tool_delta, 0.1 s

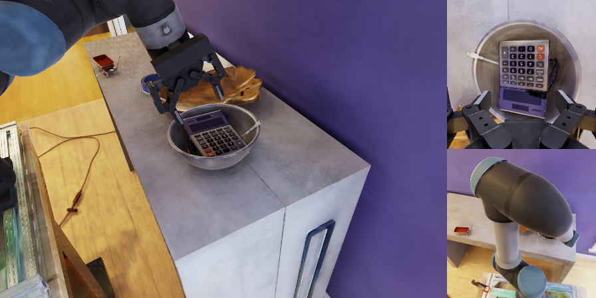R -65 311 505, 26 96 12, -86 28 -43, 85. Camera 440, -4 64 77, 100 6 0

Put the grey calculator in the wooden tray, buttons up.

R498503503499500500500
